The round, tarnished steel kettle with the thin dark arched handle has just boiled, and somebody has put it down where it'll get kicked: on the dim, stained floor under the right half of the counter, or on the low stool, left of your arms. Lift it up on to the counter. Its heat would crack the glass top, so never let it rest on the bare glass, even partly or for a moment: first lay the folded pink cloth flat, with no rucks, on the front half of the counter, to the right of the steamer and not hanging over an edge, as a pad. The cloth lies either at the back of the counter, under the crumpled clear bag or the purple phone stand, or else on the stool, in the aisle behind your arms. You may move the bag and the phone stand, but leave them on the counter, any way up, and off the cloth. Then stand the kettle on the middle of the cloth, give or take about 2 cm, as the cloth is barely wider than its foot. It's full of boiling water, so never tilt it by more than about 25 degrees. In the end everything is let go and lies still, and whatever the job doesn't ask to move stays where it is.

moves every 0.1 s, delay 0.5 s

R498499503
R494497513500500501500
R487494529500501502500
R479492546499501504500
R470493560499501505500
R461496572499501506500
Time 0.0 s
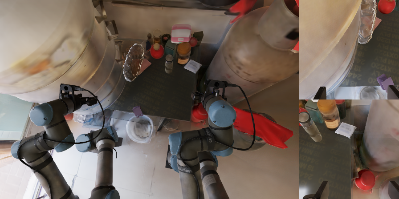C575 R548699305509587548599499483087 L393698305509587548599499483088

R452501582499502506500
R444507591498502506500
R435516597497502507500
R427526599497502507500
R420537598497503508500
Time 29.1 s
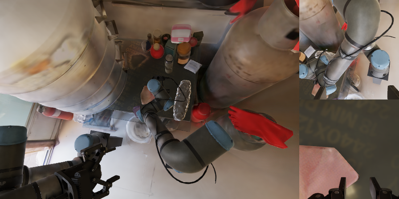C575 R490791335514598516599488492039 L458635228559577525514520403088

hold
hold
hold
hold
R488497489499500502500
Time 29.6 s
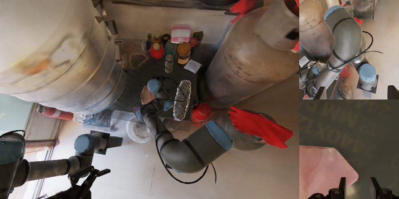C575 R490791335514598516599488492039 L460624216567571522517515402088

R461490458495500507500
R432482416490499512500
R422476380484499515500
R433476367481499513500
R455480378481499509500
R476488415487499505500
R492495460494500502500
R499500490
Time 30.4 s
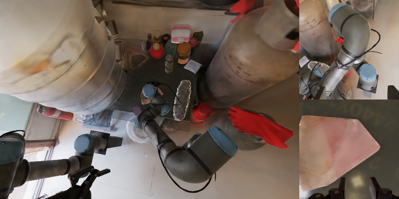C575 R474786316504600509600497493039 L460624216567571522517515402088

hold
hold
hold
R499506497499499498500
R495520491499499492500
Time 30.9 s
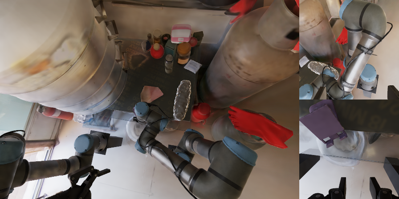C575 R458779276492599488599508493039 L460624216567571522517515402088

R491539481499499484500
R490556472502499476500
R493567465506497471500
R500573461511495468500
R507573461517493467500
R514568465522491469500
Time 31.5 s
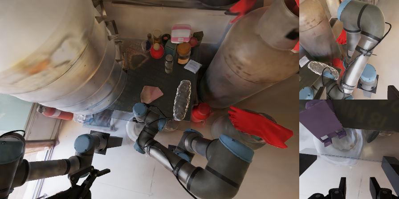C575 R457784274498599487600502494039 L460624216567571522517515402088

R518559473526489473500
R520549482527488479500
R518538489525487485500
R514526495520489490500
R508515498513492494500
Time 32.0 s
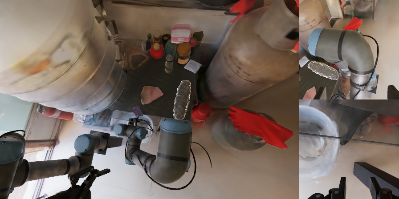C575 R456814258543590504590457496039 L460624216567571522517515402088

R504506500506497498500
R501502500
hold
hold
hold
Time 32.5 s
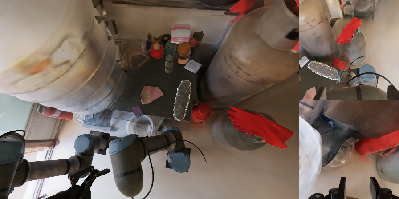C575 R463832252561567543576436490039 L460624216567571522517515402088

R501504503502502501500
R504515512506506503500
R511530525512512507500
R519544538517518511500
R530552546521522514500
R542556550524525515500
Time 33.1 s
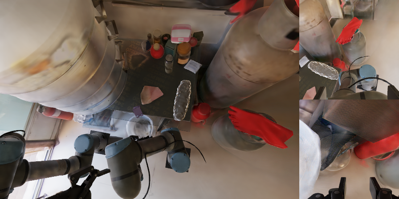C575 R463833252561565546576436489039 L460624216567571522517515402088

R553555550526526515500
R561550546527526515500
R564543540525524514500
R560533530522521512500
R550524521517516509500
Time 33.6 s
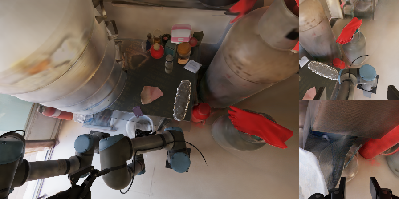C575 R471850266563563545578454458039 L460624216567571522517515402088

R533514512511510505500
R516506505505505502500
R504501501
hold
hold
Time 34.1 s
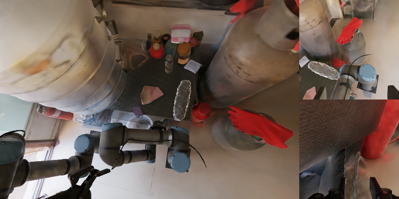C575 R497870284566560545560494420039 L460624216567571522517515402088

hold
R501504503499499501489
R504508505499498501489
R507511507498498501489
R508511506499498501500
